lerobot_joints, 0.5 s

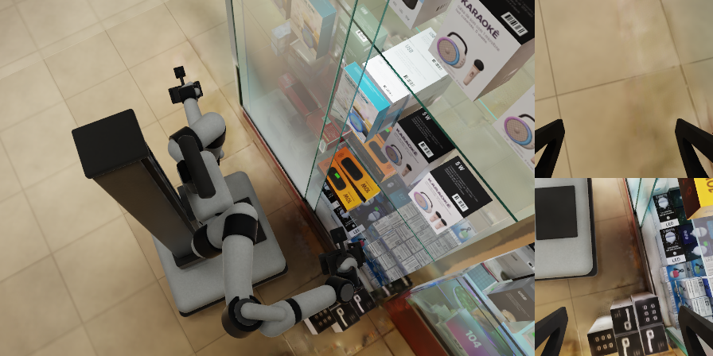R joints -50 113 -55 -124 36 -9 -66, 349 -302 123, 4 53 -85, 100 -8 0, 89. L joints 10 -1 85 -99 7 59 -2, 124 629 -199, 6 57 -82, 99 -10 0, 89. Torso joints 200. Base. Camera 45 -462 1554, 13 31 -94, 92 -40 0
{"right_j1.pos": -50.2, "right_j2.pos": 112.6, "right_j3.pos": -55.1, "right_j4.pos": -123.7, "right_j5.pos": 35.5, "right_j6.pos": -8.7, "right_j7.pos": -65.5, "right_grip.pos": 99, "left_j1.pos": 10.1, "left_j2.pos": -1.0, "left_j3.pos": 84.7, "left_j4.pos": -98.8, "left_j5.pos": 7.1, "left_j6.pos": 59.3, "left_j7.pos": -2.1, "left_grip.pos": 99, "t1.pos": 200.0, "forward.pos": 0.0, "left.pos": 0.0, "turn_left.pos": 0.0}

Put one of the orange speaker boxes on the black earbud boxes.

{"right_j1.pos": -50.2, "right_j2.pos": 112.6, "right_j3.pos": -55.1, "right_j4.pos": -123.7, "right_j5.pos": 35.5, "right_j6.pos": -8.7, "right_j7.pos": -65.5, "right_grip.pos": 99, "left_j1.pos": 10.1, "left_j2.pos": -1.0, "left_j3.pos": 84.7, "left_j4.pos": -98.9, "left_j5.pos": 7.1, "left_j6.pos": 59.2, "left_j7.pos": -2.1, "left_grip.pos": 99, "t1.pos": 200.0, "forward.pos": 23.4, "left.pos": 5.9, "turn_left.pos": 0.6}
